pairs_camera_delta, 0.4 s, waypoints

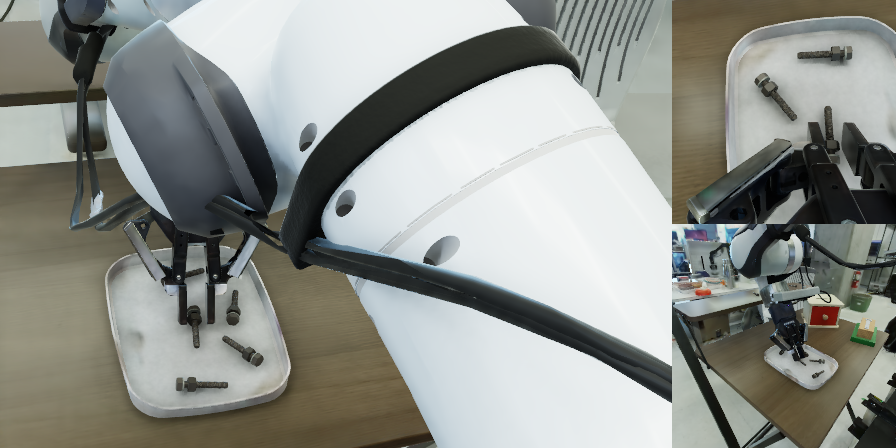R -131 81 931, 1 100 4, -97 1 -22, 22. Camera 690, 15 -76 -63

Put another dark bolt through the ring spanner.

position x=-1 y=+2 z=+2 rotation rx=-0.1 ry=-0.3 rz=+0.2 grip=-1
